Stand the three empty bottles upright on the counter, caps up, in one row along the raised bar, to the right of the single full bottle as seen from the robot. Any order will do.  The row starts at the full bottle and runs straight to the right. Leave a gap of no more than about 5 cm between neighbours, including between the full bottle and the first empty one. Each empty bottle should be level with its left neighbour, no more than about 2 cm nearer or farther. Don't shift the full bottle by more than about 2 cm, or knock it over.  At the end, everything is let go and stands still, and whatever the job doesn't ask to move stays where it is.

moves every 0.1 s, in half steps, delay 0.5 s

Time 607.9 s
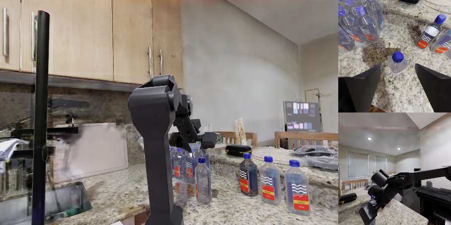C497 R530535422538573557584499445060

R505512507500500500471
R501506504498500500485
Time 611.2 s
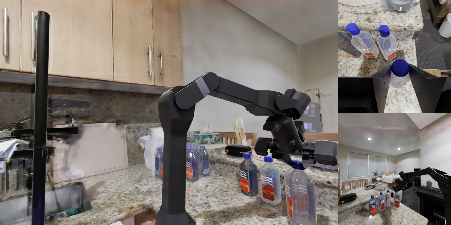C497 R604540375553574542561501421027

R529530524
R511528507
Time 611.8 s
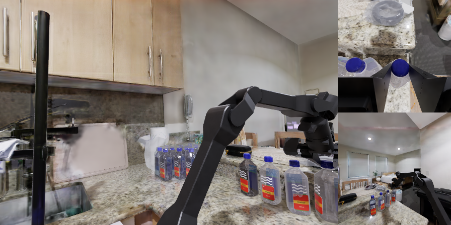C497 R627544384552574542562501421027

hold
hold
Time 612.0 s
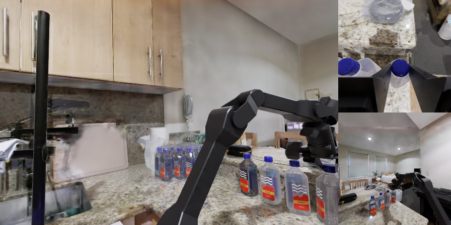C497 R627545384553574542562501421027

hold
hold
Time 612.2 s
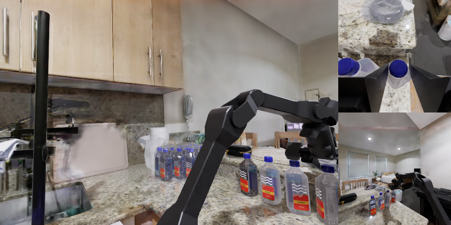C497 R627547384553574542562501421058

hold
hold
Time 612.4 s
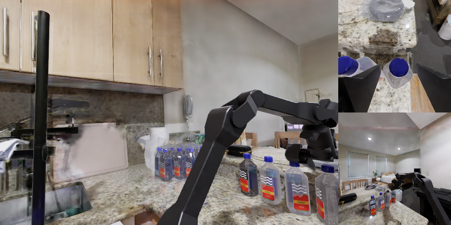C497 R627547384553574542561501421061

hold
hold
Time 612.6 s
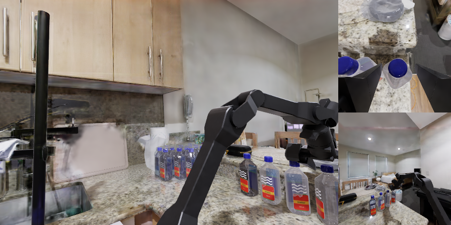C497 R627547384553574542561501421061

R493486495
R485474490
R467448482
R456428473
R432422475
R417426479
R408442488
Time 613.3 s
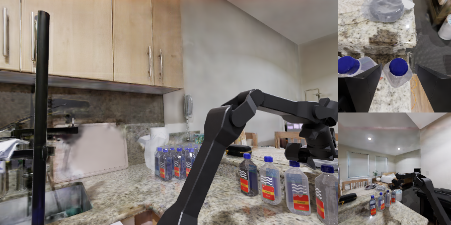C497 R625544383553574542561501421061

R410452492
R433468497
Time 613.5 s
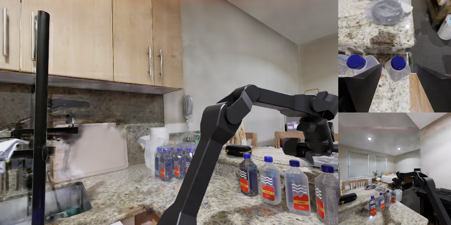C497 R621537381553574542561501421061

R453478498
R478492499
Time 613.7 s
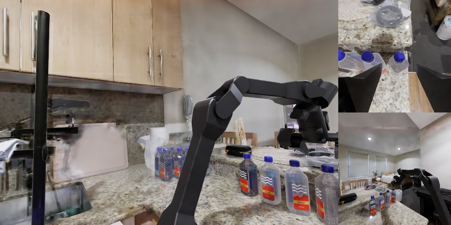C497 R613529379553573542561501421061

R492498499
hold
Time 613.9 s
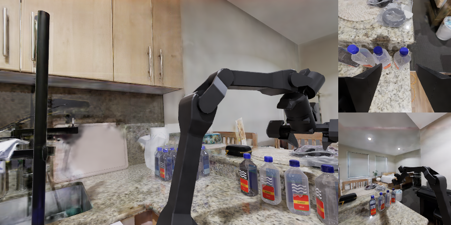C497 R604524378553573542562501421061

hold
hold
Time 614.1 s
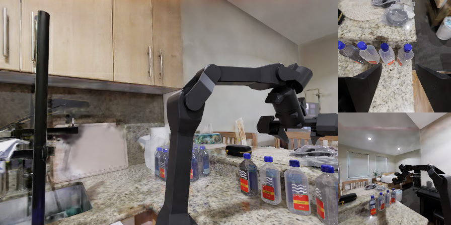C497 R600522378553573542562501421061

hold
hold
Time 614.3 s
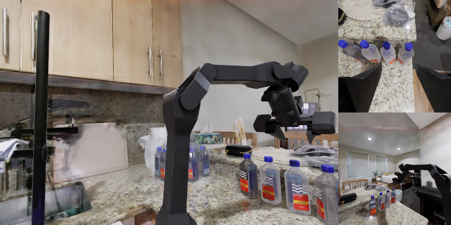C497 R598521378553573542562501421061

hold
hold
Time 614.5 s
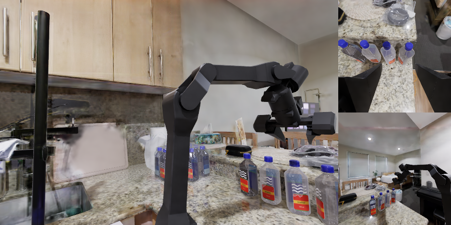C497 R598521378553574542562501421061

hold
hold
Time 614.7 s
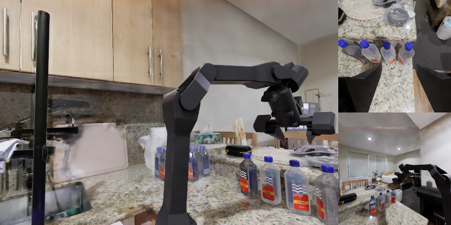C497 R598521378553573542562501421061

hold
hold
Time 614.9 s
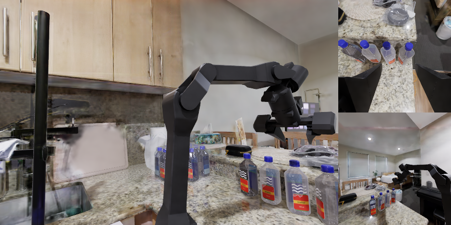C497 R598521378553573542562501421061

hold
hold
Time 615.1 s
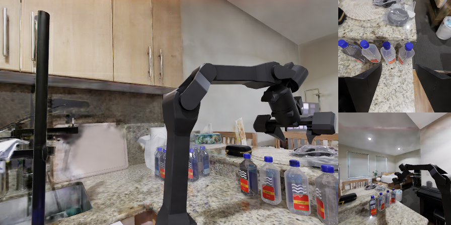C497 R598521378553573542562501421061

hold
